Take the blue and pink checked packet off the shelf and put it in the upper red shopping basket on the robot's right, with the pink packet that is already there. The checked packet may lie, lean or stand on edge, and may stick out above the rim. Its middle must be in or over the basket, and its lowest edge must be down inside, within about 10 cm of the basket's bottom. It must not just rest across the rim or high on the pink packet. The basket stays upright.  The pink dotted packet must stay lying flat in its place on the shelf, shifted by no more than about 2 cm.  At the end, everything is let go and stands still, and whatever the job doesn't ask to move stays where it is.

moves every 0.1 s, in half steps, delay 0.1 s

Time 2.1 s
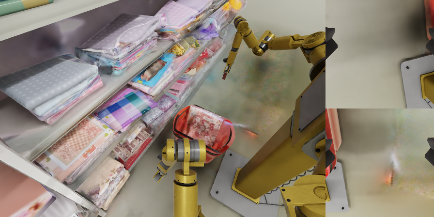C547 R623691511502600501553498585091e671638521 L504696331500596527570481569091e517646255

L439528595521522518500e509514511
L431530590518522524500e509514511
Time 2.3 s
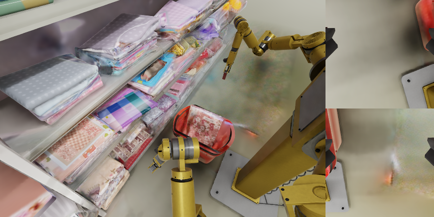C547 R623691511502600501553498585091e671638521 L496698346495592538579480558091e518647257

L422530586516522530500e509514511
L419528581514526534500e510516513
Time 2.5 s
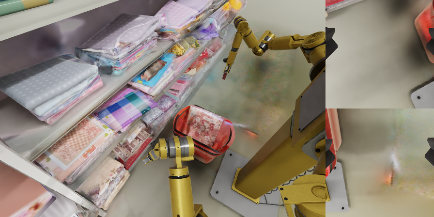C547 R623691511502600501553498585091e671638521 L487700357488588545586487549091e519649258

L414528575512528538500e510516513
L415526567509528541500e512516511
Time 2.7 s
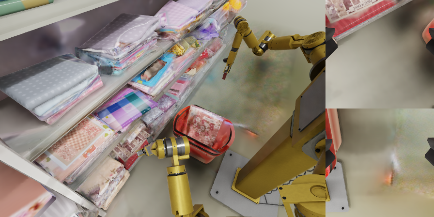C547 R623691511502600501553498585091e671638521 L479701364482584551591495541091e520650259

L417522559504528545500e512516511
L423520555502530548500e511516514
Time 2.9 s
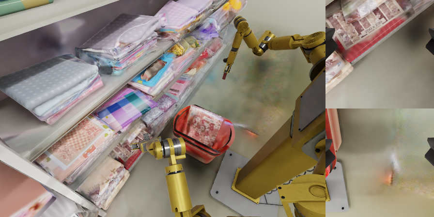C547 R623691511502600501553498585091e671638521 L470703372474578556595510530091e521652261

L431516552498532550500e514516510
L440516547495532553500e512516511
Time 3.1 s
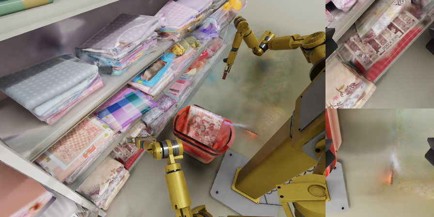C547 R623691511502600501553498585091e671638521 L459703381464570562593535514091e522653263

L450512545494532551500e514516510
L463514539491532550500e514516508
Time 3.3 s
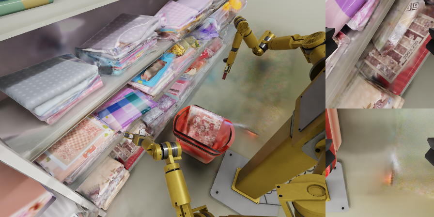C547 R623691511502600501553498585091e671638521 L454703385460564565587550505091e523654264

L474510538493532549500e513514506
L486512535491530546500e513514506
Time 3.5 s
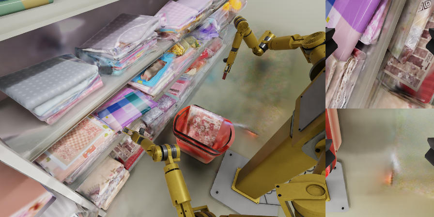C547 R623691511502600501553498585091e671638521 L451703391456557569574566493091e525656265

L495514529490528544500e511514507
L505512530490528541500e513512506
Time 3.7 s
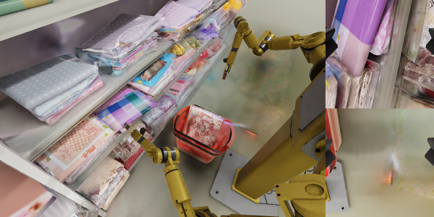C547 R623691511502600501553498585091e671638521 L449702395454551573559579483091e526657266

L510514524490524537500e510510505
L514512522491522531500e509508504
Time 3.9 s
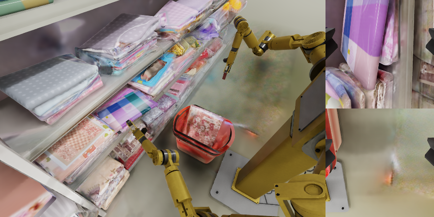C547 R623691511502600501553498585091e671638521 L450702399454546576543586474091e527658266

L515514517493520526500e508508505
L512512511496514519500e507508503
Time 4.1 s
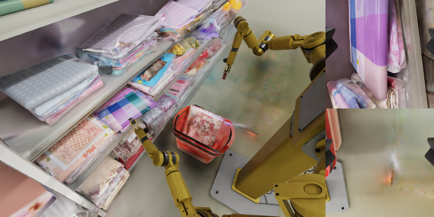C547 R623691511502600501553498585091e671638521 L452703403456541580526591468091e528659267

L510514505494508513500e506506501
L507512500497504507500e503504501
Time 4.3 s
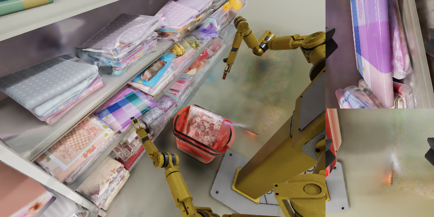C547 R623691511502600501553498585091e671638521 L453703404457540581521592466091e528660268

L502508496e502502499
L497510492
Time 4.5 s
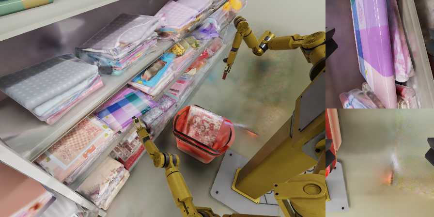C547 R623691511502600501553498585091e671638521 L454703404457539581518592465091e529660268

L499508494
L497508495
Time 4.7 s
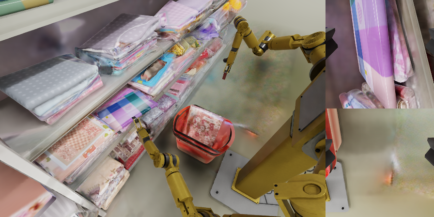C547 R623691511502600501553498585091e671638521 L454703404457539581518592465091e529660268

L496508493
L499504494
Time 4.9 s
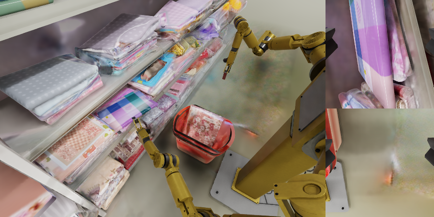C547 R623691511502600501553498585091e671638521 L454704404457540581518592465091e529660268

L501502497
hold
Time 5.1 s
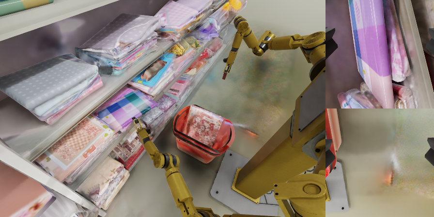C547 R623691511502600501553498585091e671638521 L454704404457540581518592465091e529660267

hold
hold
L492504510498500501475
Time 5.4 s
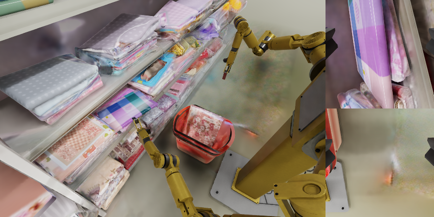C547 R623691511502600501553498585091e671638521 L454705404457540581518592465091e529660268

L485510517498500501475
L485508521500498500482
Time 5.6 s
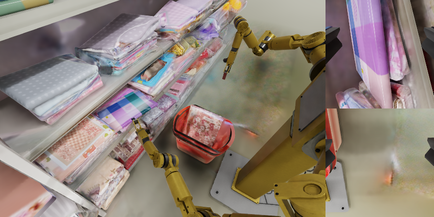C547 R623691511502600501553498585091e671638521 L452706404457541581519591464076e528660269

L483508522
L486508523
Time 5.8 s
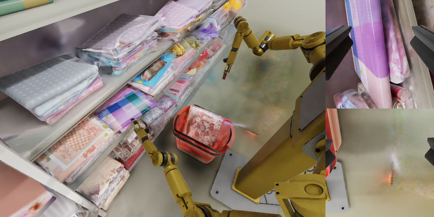C547 R623691511502600501553498585091e671638521 L450707406456541580519591464064e528659272

L483508522
L487506520
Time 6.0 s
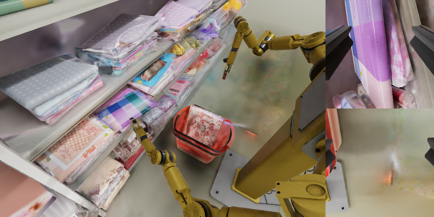C547 R623691511502600501553498585091e671638521 L449708408456541580519591464064e528658276

L488506519
L485508521
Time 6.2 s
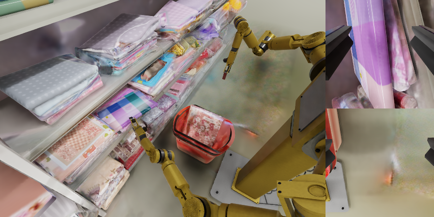C547 R623691511502600501553498585091e671638521 L447709411456540580519591464064e527656280

L483508522
L483506522
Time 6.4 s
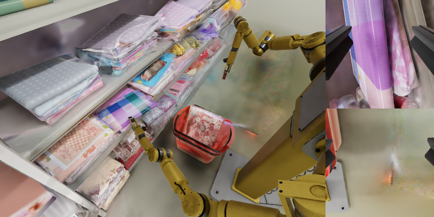C547 R623691511502600501553498585091e671638521 L445710412456540580519591464064e527655283

L482506521498498501500
L482506521
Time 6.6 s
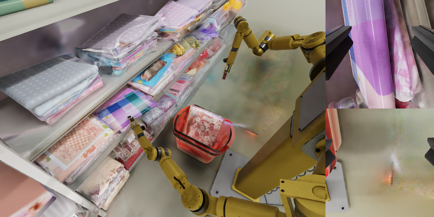C547 R623691511502600501553498585091e671638521 L443711415455541580519591464064e527652288

L489506521
L493502511498500501460
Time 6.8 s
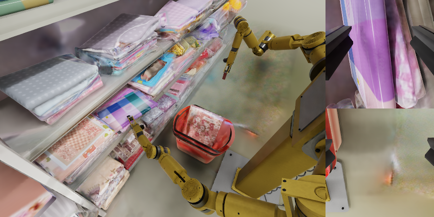C547 R623691511502600501553498585091e671638521 L442712416455541580520591464064e527651292

L500498504498500501460
L501498502500500500460
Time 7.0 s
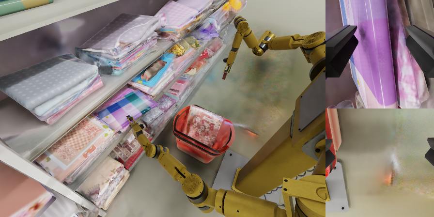C547 R623691511502600501553498585091e671638521 L441712417455541579520591464045e528650294

L500500500502500499464
L500502500500500500465
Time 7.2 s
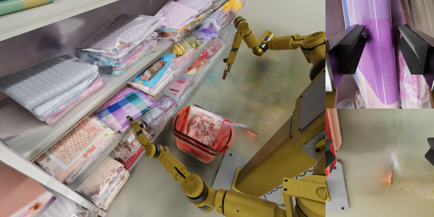C547 R623691511502600501553498585091e671638521 L441711417455541580520591465036e527650294

L500502500498500501465
L512496497
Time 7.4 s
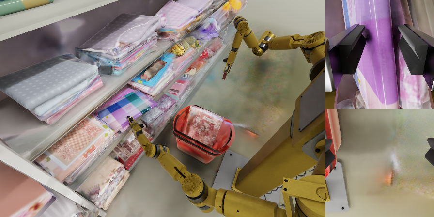C547 R623691511502600501553498585091e671638521 L441711417455541580520591465036e528650294

L521492492
L525490491502496499490
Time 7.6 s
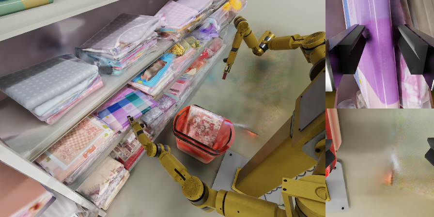C547 R623691511502600501553498585091e671638521 L443711417455541579520591464036e528652292

L528494492
L532496494
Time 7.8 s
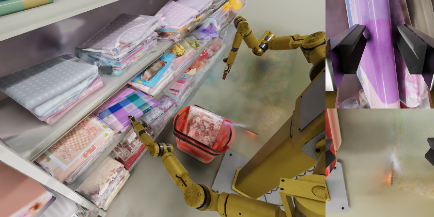C547 R623691511502600501553498585091e671638521 L445709416454541579519591464034e530656288

L527496490501498497490
L527494490502496499490
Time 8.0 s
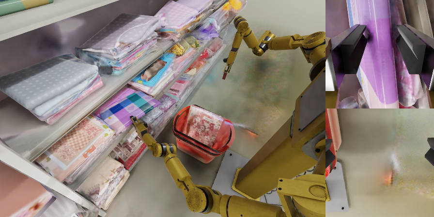C547 R623691511502600501553498585091e671638521 L449708415453541578521591465034e533660285

L526494493
L524490492
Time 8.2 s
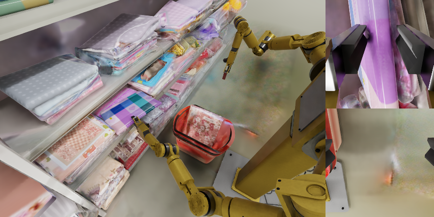C547 R623691511502600501553498585091e671638521 L450707414452540578521592466033e534662284

L517484489
L518480491501498502490
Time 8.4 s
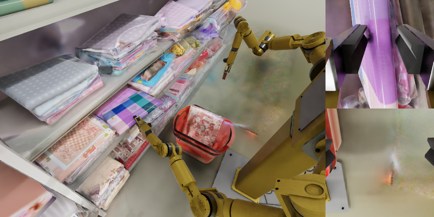C547 R623691511502600501553498585091e671638521 L454706414453540578522592466032e536664282

L514482489e513516483
L517484489502500499470
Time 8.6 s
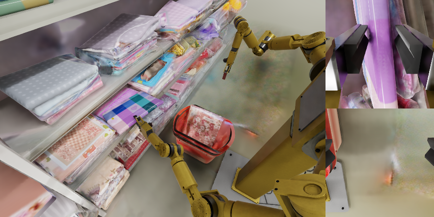C547 R623691511502600501553498585091e671638521 L454703413451540578521592466030e536665280

L516482488501500502471
L514480489501500502472
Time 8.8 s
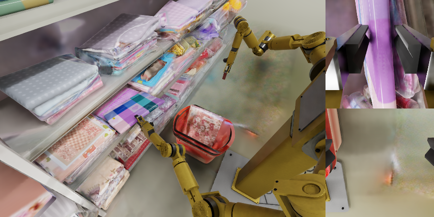C547 R623691511502600501553498585091e671638521 L457701412452539578521592467029e537666278

L512488493
L511488491
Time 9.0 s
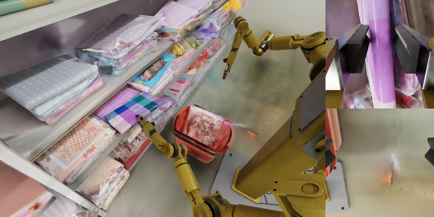C547 R623691511502600501553498585091e671638521 L458699411452539578521592467027e537667277

L513482490501498502490
L514480489
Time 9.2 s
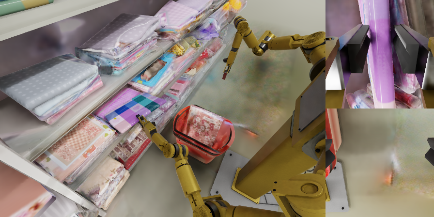C547 R623691511502600501553498585091e671638521 L459697410451538578520593468026e538668275

L517484489502500499475
L514480489501500502476
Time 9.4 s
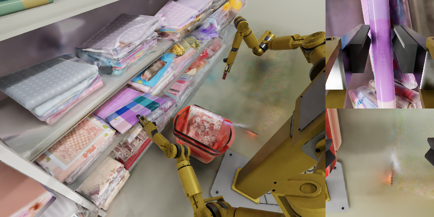C547 R623691511502600501553498585091e671638521 L461695409450538578521593468024e539668274

L513480487501498502477
L514482489
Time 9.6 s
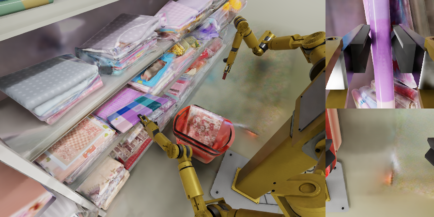C547 R623691511502600501553498585091e671638521 L463693408450537578520593469023e539669272

L512488493
L510486494
